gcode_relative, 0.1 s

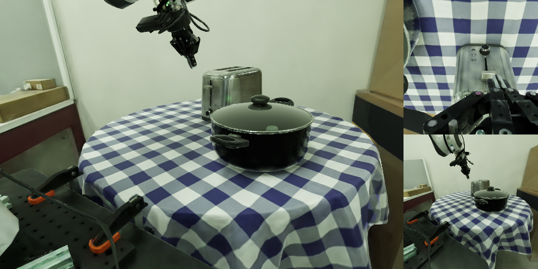R 627 55 221, 35 -8 -93, 26 97 1, 0. Camera -9 -398 288, 77 52 -37, 55 -84 -5

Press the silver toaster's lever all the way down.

G91 G1 X0.0 Y0.0 Z0.0 A0.0 B0.0 C0.0 S0.0
